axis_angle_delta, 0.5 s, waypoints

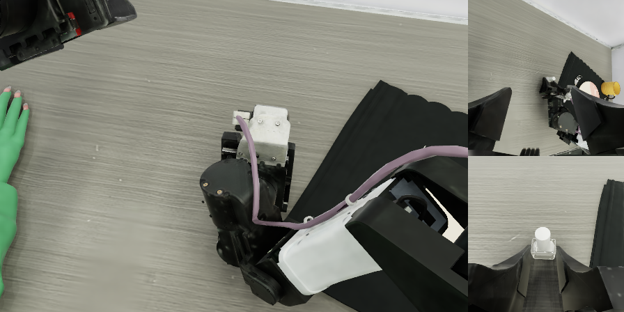R 389 63 25, 98 2 -19, 2 -100 1, 32. L 325 242 299, 86 -19 -48, 10 -86 50, 87. Camera -115 8 717, 58 11 -81, 19 -98 0

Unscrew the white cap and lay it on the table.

right position: -9.9 -0.7 4.5; rotation: 0.06 -0.06 1.00 8.3; gripper: 0.0
left position: -2.0 -2.5 -5.2; rotation: 0.50 0.62 -0.60 18.0; gripper: 8.0
